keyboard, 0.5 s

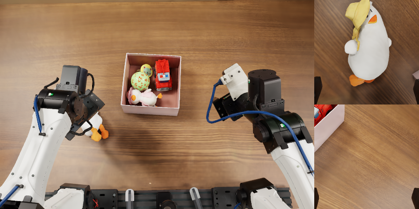R 210 696 265, -15 76 63, 84 -23 49, 94. L -225 768 210, -12 98 15, 67 -3 74, 94. Camera 896, 0 95 31, 100 0 0

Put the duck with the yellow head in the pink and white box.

R> r1 w1 L> d6 f2 s1 k1 q1 x1
